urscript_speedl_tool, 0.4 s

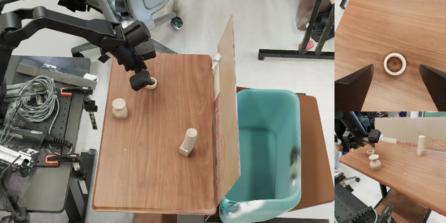R -64 1139 993, 47 87 13, 26 0 -97, 64. Camera 1195, 0 80 60, 100 0 0

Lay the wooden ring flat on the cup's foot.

speedl(in_tool([-0.025, 0.007, 0.097, 0.00, 0.00, 0.00]), a=5)
rq_move(63)
